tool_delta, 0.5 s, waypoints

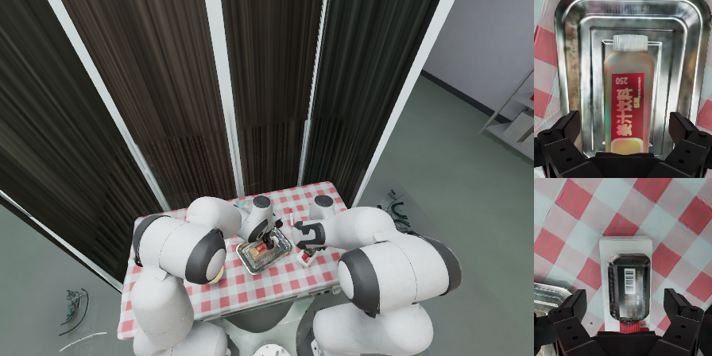R 198 1002 508, 0 100 -1, 74 0 -68, 72. L -32 1033 537, -1 100 2, 58 2 -82, 82. Camera 1115, -1 73 68, 100 1 0

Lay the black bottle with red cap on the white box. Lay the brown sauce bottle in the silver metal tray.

R492506442501500500499 L492503453498500501499
